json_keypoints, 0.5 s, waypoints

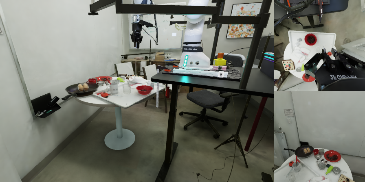R 398 67 438, -5 12 -99, 11 99 11, 27. Camera -173 1008 473, 49 -80 -35, -86 -52 -1
{"arm": {"points": [404.5, 52.7, 556.7, 395.3, 43.8, 435.1, 400.5, 90.4, 440.4]}}

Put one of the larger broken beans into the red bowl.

{"arm": {"points": [404.2, 156.8, 341.0, 397.4, 139.7, 220.1, 404.6, 186.3, 222.3]}}
